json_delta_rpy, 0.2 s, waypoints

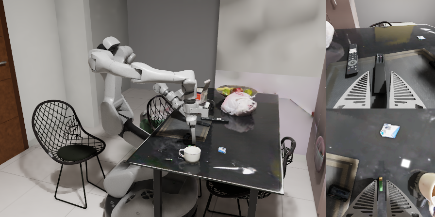R 600 -151 46, 10 3 -99, 28 -96 0, 22. L 496 211 47, 81 -15 -57, -18 -98 0, 55. Camera 962 -1668 813, -32 88 -34, 94 34 0

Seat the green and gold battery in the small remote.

{"right": {"position": {"x": 0.9, "y": 1.0, "z": -5.1}, "rotation": {"roll": 0.0, "pitch": -0.5, "yaw": 2.1}, "grip": 0.18}, "left": {"position": {"x": 0.1, "y": 0.3, "z": 0.3}, "grip": 0.45}}
